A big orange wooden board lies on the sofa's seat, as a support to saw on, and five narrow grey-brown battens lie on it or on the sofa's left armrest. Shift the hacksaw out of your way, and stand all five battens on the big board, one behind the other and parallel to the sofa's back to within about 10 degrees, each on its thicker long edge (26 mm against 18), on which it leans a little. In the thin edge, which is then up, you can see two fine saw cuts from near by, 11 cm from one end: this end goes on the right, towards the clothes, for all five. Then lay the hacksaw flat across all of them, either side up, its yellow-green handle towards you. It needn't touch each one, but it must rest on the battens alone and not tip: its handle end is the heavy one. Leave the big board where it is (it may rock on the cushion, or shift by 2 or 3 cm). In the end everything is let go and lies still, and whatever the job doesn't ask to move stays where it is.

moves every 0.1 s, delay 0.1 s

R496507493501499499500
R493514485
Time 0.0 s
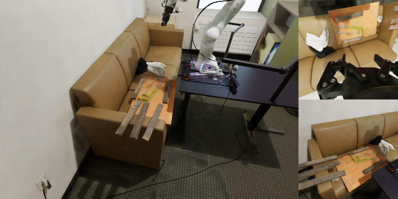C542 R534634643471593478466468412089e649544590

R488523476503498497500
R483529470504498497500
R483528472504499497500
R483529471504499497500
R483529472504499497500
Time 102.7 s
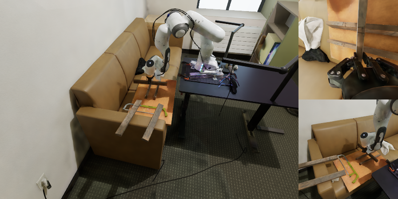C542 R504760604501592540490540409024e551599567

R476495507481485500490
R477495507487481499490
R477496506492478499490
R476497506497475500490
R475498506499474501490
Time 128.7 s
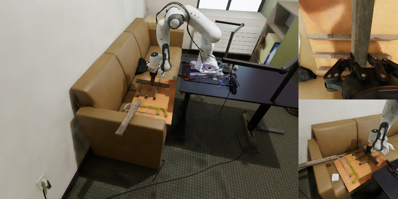C542 R512764599498600506478506403048e548596588

R504515500
R504511500
R504505501
R504504501
R504503501
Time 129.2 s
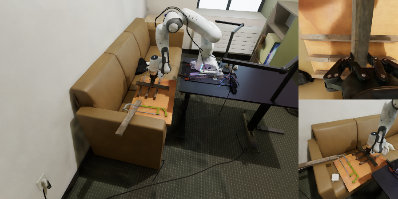C542 R512770599498600506478506403048e546603588

R505503500
R505503500
R506503500
R506501500
R506500500
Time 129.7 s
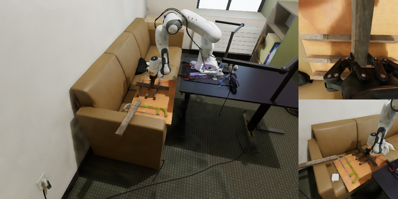C542 R511772599498600506478506403048e546605588

R506499500
R506499500
R506499500
R506499500
R506499499
R506499499
R506499499
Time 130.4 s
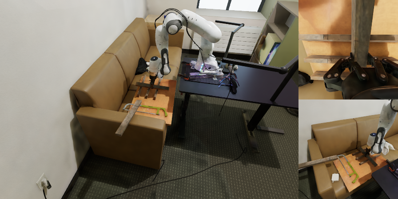C542 R511773599498600507477506403048e546606587

R506499499
R506499499
R505499499
R504499499
R504498499
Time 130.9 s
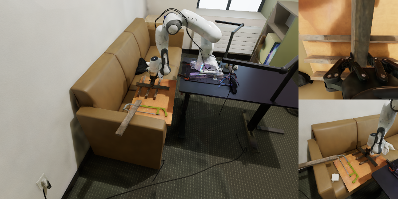C542 R512773599499600507478506403048e546605587

R504498499
R504498499
R503499499
R502499500
R500499500
hold
R499499500
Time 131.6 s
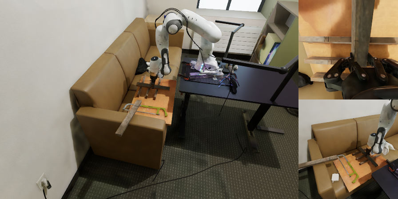C542 R513773599499600506478506403048e546605588

R498499500
R498499500
R498499500
R498499500
R498499500500500501514
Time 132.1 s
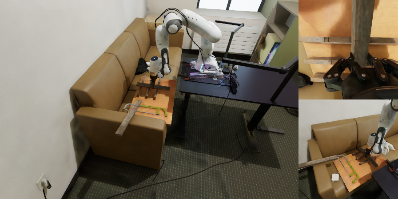C542 R513773599500600506478506403048e546605588

R498499500500500501514
R498499500500500501514
R498499500500500500507
hold
hold
